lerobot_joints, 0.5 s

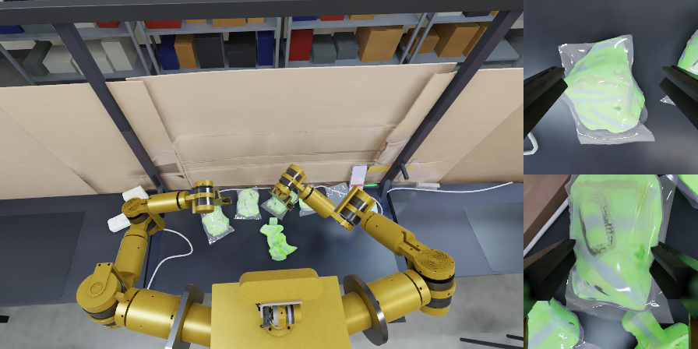R joints -37 96 53 -67 9 105 95, 492 -90 43, 32 -7 -94, -69 -70 -19, 66. L joints 15 73 -13 -95 -65 103 -100, 453 226 79, 20 5 -98, 20 -98 0, 90. Camera -93 35 1292, 51 -3 -86, -6 -100 -1
{"right_j1.pos": -36.8, "right_j2.pos": 95.8, "right_j3.pos": 52.7, "right_j4.pos": -67.4, "right_j5.pos": 9.2, "right_j6.pos": 105.4, "right_j7.pos": 95.1, "right_grip.pos": 72, "left_j1.pos": 14.7, "left_j2.pos": 73.1, "left_j3.pos": -13.0, "left_j4.pos": -94.8, "left_j5.pos": -64.6, "left_j6.pos": 103.2, "left_j7.pos": -99.7, "left_grip.pos": 99}

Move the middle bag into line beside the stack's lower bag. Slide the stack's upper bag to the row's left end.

{"right_j1.pos": -36.8, "right_j2.pos": 95.8, "right_j3.pos": 52.7, "right_j4.pos": -67.4, "right_j5.pos": 9.2, "right_j6.pos": 105.4, "right_j7.pos": 95.1, "right_grip.pos": 28, "left_j1.pos": 15.6, "left_j2.pos": 73.7, "left_j3.pos": -13.3, "left_j4.pos": -98.0, "left_j5.pos": -64.6, "left_j6.pos": 105.6, "left_j7.pos": -106.1, "left_grip.pos": 100}
